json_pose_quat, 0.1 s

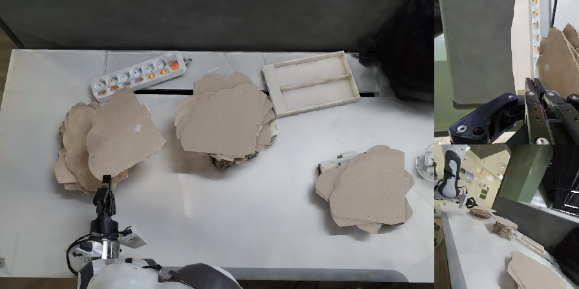R 482 462 161, 99 5 -11, -11 -1 -99, 5. Camera 255 167 1193, 30 0 -95, 0 -100 0
{"arm": {"position": [0.482, 0.462, 0.161], "rotation": [0.480, -0.541, 0.514, -0.461], "gripper": 0.005}}

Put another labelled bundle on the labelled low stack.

{"arm": {"position": [0.469, 0.522, 0.141], "rotation": [0.496, -0.576, 0.490, -0.426], "gripper": 0.000}}
